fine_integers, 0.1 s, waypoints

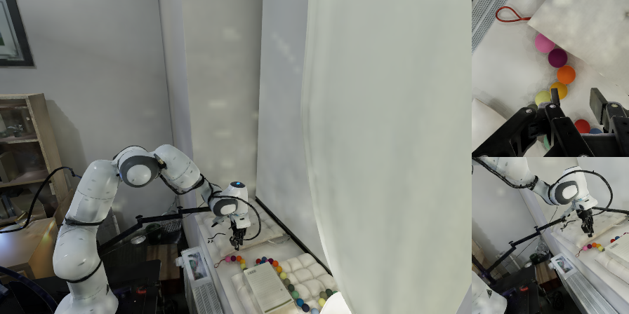R 600 162 100, 3 1 -100, 67 74 2, 36. Camera 392 -695 896, 21 92 -34, 98 -22 0
60040,16179,10038,11147,29145,261,3614

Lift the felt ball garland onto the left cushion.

59921,16025,8005,11226,29333,-50,3664
